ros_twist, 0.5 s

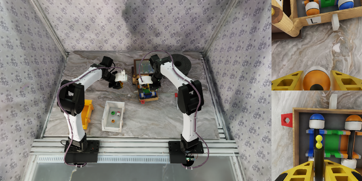R 352 -103 109, -8 27 -96, 98 20 -2, 10. L 390 89 96, 10 -56 -82, -99 -3 -10, 29. Camera -138 -15 952, 49 1 -87, 1 -100 0

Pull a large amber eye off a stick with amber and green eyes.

right_twist: {linear: {x: 0.051, y: 0.027, z: -0.046}, angular: {x: -0.35, y: -0.12, z: -0.04}}
right_gripper: {position: 0.000}
left_twist: {linear: {x: 0.046, y: 0.038, z: -0.036}, angular: {x: 0.41, y: 0.06, z: 0.01}}
left_gripper: {position: 0.019}
